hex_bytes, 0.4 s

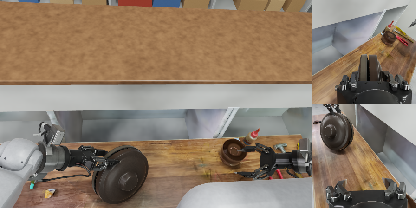R 359 808 355, -73 64 24, 29 -2 96, 82. L -64 809 351, 73 61 30, 61 -40 -69, 52. Camera 996, 8 81 58, 100 -10 0

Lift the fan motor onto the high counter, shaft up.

C35668BBFBAA78A4EC1127E09D78627AD726B74DA5
